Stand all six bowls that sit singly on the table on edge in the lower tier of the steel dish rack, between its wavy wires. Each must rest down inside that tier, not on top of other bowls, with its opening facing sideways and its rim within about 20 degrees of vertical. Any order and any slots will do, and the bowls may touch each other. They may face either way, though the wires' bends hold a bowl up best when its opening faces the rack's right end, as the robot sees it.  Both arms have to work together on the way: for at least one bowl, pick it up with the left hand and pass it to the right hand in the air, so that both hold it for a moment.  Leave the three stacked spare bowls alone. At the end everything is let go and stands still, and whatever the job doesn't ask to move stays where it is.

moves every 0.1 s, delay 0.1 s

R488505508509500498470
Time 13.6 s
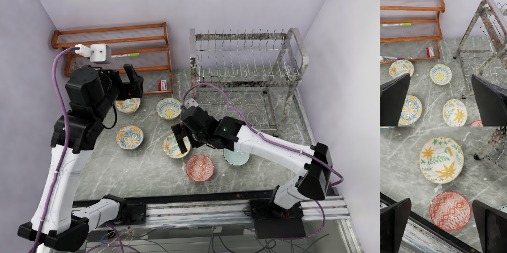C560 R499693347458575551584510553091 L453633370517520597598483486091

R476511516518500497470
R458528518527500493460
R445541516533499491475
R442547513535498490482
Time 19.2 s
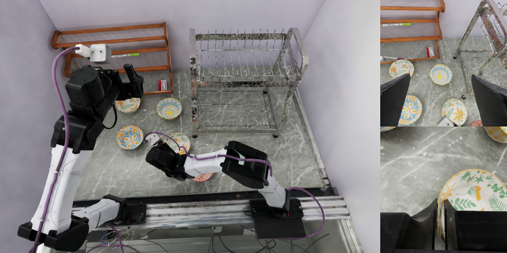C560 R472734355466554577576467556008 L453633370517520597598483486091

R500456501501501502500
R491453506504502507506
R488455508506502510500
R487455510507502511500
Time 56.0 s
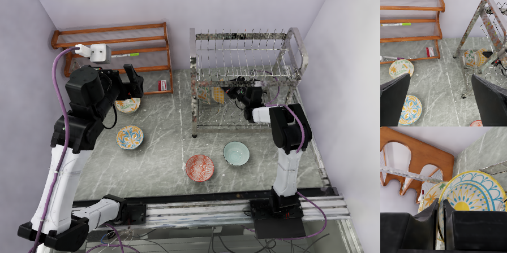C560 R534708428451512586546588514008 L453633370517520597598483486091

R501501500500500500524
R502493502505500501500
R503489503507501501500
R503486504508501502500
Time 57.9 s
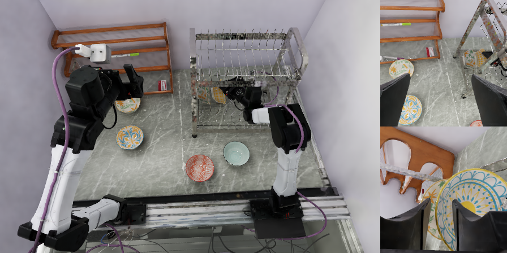C560 R534710426450512585545588514033 L453633370517520597598483486091

R522479458510491493500
R523479442515487488500
R522482429519483485500
R514487425520481484500
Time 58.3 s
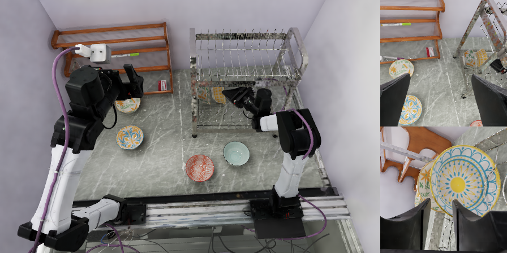C560 R542711413444513582548585519033 L453633370517520597598483486091

R507489429520481484500
R488492436521480482500
R475498438520479481500
R460505445518480478500
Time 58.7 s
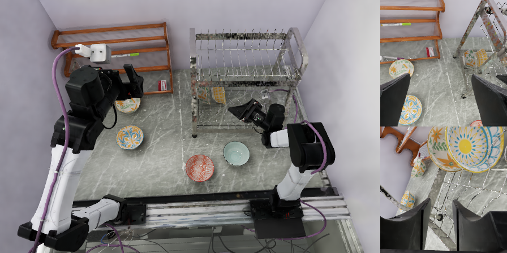C560 R545711392433511574554575538033 L453633370517520597598483486091

R448511451516481477500
R435512454516479476500
R433515457516480475500
R433516461517480474500
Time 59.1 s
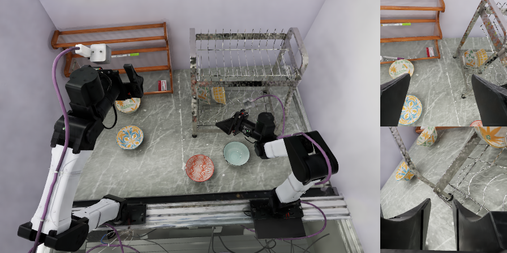C560 R527712375419513558554557562033 L453633370517520597598483486091

R432515465518480473500
R431512474520479473500
R430507482522479474500
R428513489522479473500
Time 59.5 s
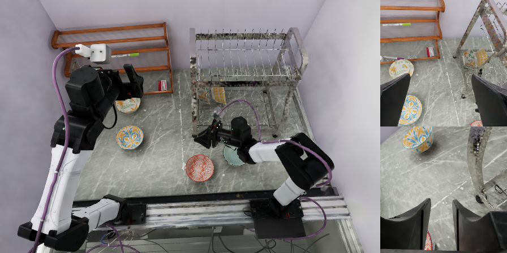C560 R503715361410522538544533584033 L453633370517520597598483486091

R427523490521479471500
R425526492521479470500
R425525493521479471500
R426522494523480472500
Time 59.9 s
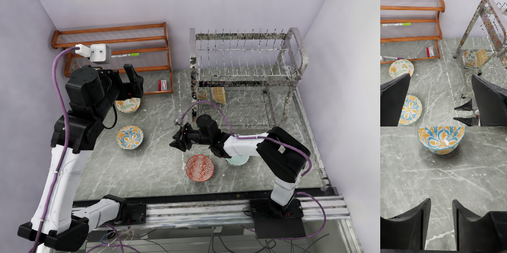C560 R476717357409534522526505597033 L453633370517520597598483486091

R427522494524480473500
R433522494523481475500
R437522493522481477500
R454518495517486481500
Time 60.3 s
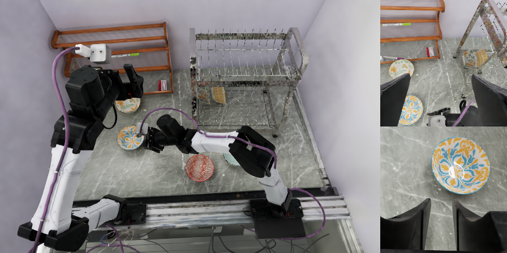C560 R449721355412546513504479598033 L453633370517520597598483486091

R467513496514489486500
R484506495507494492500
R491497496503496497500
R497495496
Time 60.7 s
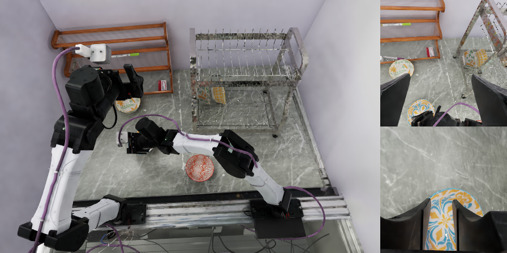C560 R436724355415552511492467594033 L453633370517520597598483486091

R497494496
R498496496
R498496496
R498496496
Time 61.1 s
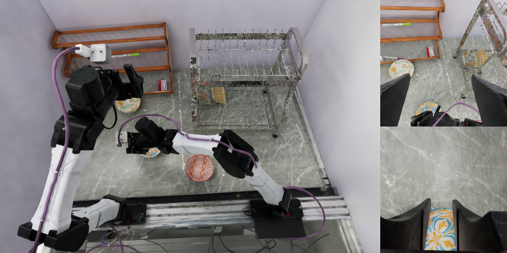C560 R436724355415552511492467594033 L453633370517520597598483486091

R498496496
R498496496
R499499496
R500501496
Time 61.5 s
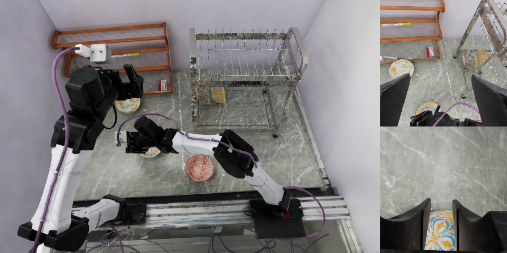C560 R436723355415552511491466594033 L453633370517520597598483486091

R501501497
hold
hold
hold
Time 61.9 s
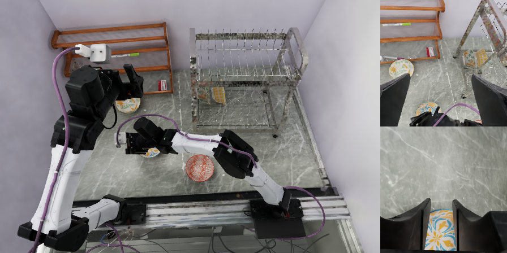C560 R436723354416553510490466594033 L453633370517520597598483486091

hold
R507490494499501502500
R513482489499503504500
R526479480499502504500
R534468474499502506500
R534463477503501508500
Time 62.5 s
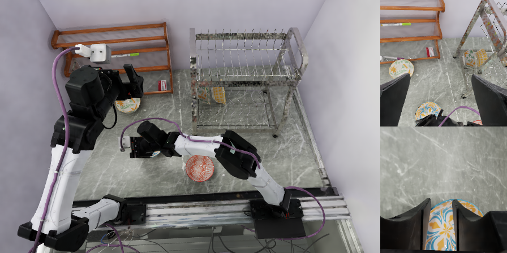C560 R442727349418557508488470594033 L453633370517520597598483486091

R534469482505500509500
R529484490506500508500
R527499495506500506500
R519503499503501504500
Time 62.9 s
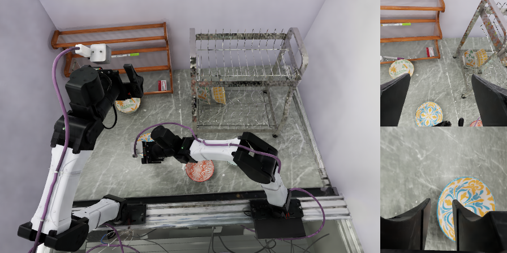C560 R453723342417554508488468594033 L453633370517520597598483486091

R513500501501502502500
R505489504501502503500
R502484504501502504500
R502483504501502504500
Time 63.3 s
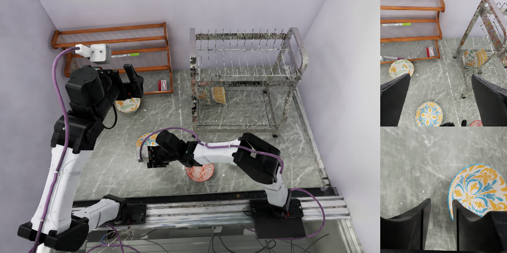C560 R457728341418556507486468594033 L453633370517520597598483486091

R502484504501502504500
R502484504501502504500
R502484504501502504500
R502485503501502504500
R502490503501502503500
R502498503
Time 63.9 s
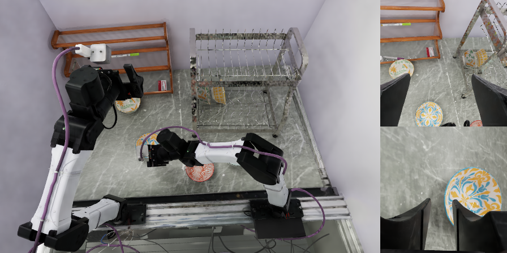C560 R457723341416554508488467593033 L453633370517520597598483486091

R502504503
R502506503
R501505503
R501504503
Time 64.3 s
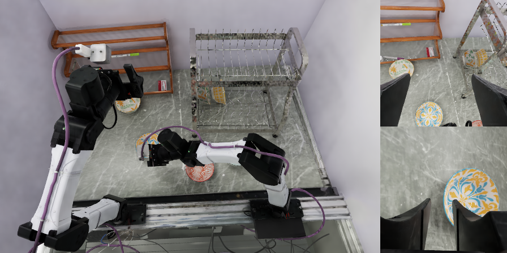C560 R457722341415552508489467594033 L453633370517520597598483486091

R501504502
R500504501
R500504500
R500504500
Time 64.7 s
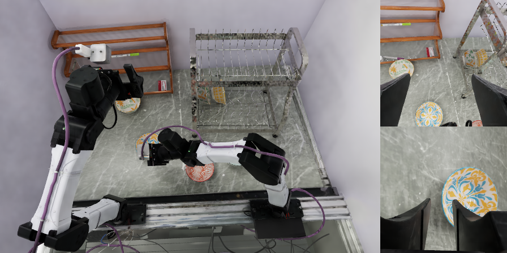C560 R457722342415552509490466594033 L453633370517520597598483486091

R500504500
R500504500
R500504499
R500504499
R500503499
R500503500
R500503500
R500502500
hold
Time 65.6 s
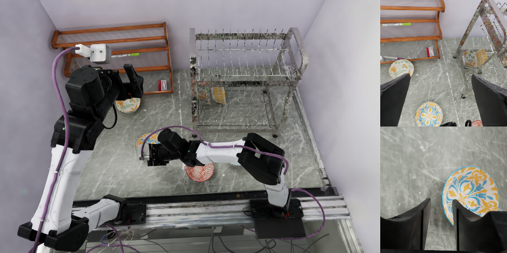C560 R457723342416553509490467594033 L453633370517520597598483486091

hold
hold
R493504504501498502500
R486510508502497504500
R482519511502498504500
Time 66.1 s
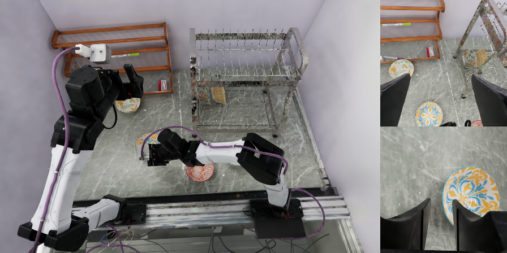C560 R457724342416553509490467594033 L453633370517520597598483486091

R480521513502498503500
R478514512502499504500
R477506512503499505500
R484501508502499504495
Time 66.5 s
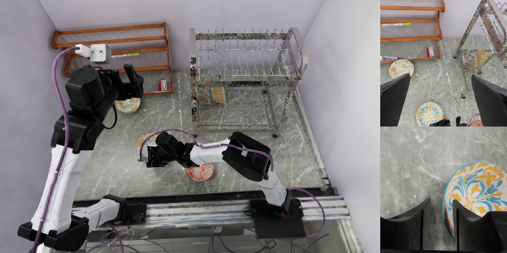C560 R454736345417554509490468594033 L453633370517520597598483486091

R491500504501499501495
R495495502500499501492
R496495501500499500492
R497496500500499500492
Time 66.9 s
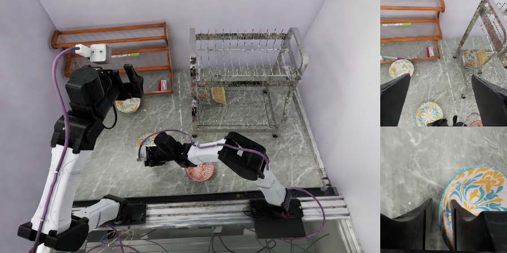C560 R452737346416553510490467594026 L453633370517520597598483486091

R496496500500499500492
R496497499500499500492
R497497499500499500492
R497498499500499500493
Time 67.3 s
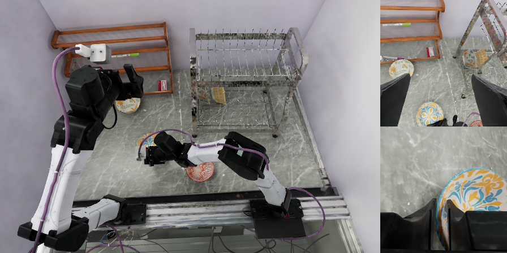C560 R452736346415552510490466594016 L453633370517520597598483486091

R499500498499499499494
R499501498499499499495
R500501498500499499495
R500502498500499499495
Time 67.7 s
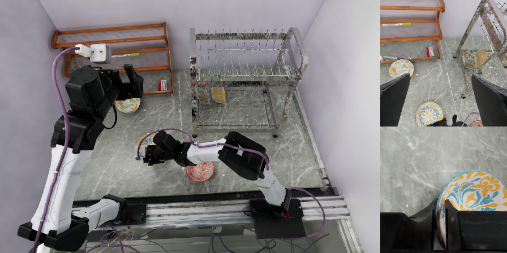C560 R451735347415552510491466594011 L453633370517520597598483486091

R502504497499499499506
R502505497
R502505497
R502505497
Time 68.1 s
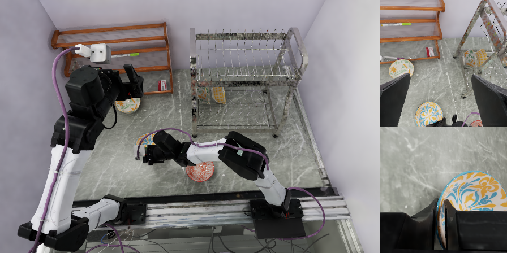C560 R451735347415552510490465593010 L453633370517520597598483486091

R502504497
R502504497
R502505497
R502504497
R502504498
R502504498
R502504498
R502504497
R502504497
R502504497
R502504498
R502504498
R502504498
R505495496498500497500
R509488494497500494500
R509475494497500495500
R508462496497500496500
R502459501499501499500
R495457506503502504500
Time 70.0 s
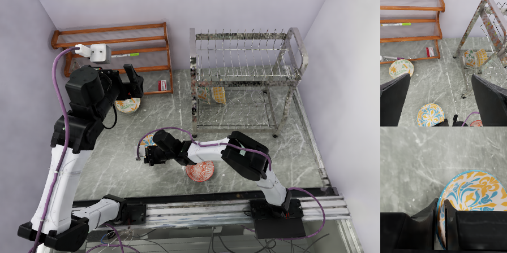C560 R453734344418557506486470594010 L453633370517520597598483486091

R491459509505502507500
R490459510506503508500
R490459510506503508500
R490459510506503508500
R490459511506503508500
R491459511506503508500
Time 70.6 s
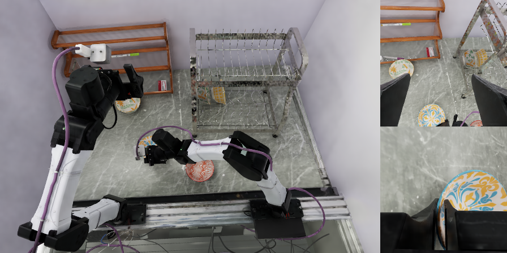C560 R454734344420559505485472595009 L453633370517520597598483486091

R490460511506502508500
R488461512507502509500
R486464513508501509500
R488471511508501508500
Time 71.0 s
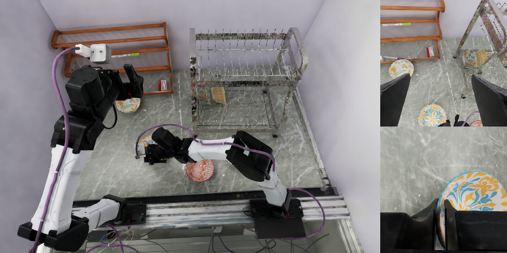C560 R454730344419559505486473595009 L453633370517520597598483486091

R492483509506501506500
R496494506504501503500
R498502503
R499504501
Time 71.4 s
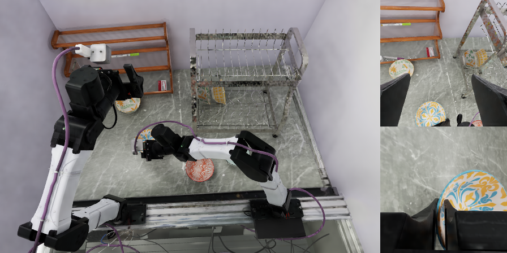C560 R452723346416553509490468594009 L453633370517520597598483486091

R500505500
R500506499
R501506499
R501507499
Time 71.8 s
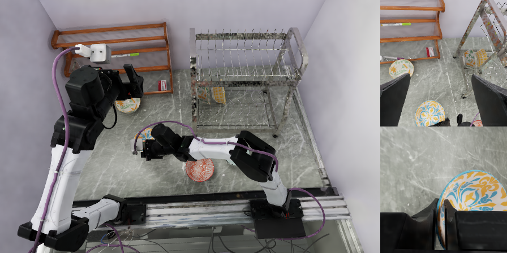C560 R451722346415552510490467594009 L453633370517520597598483486091

R502507499
R502507499
R502507499
R502507499
R501507499
R501506498
R501506499
R509490502499509506490
R516473505498518514491
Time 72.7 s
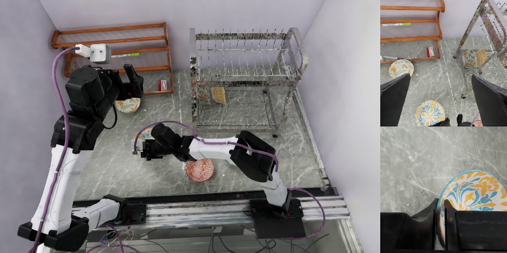C560 R451722346415552510490466594009 L453633370517520597598483486091

R537452503496528525491
R551422503495535536491
R560400507496538545491
R562393511497539550491
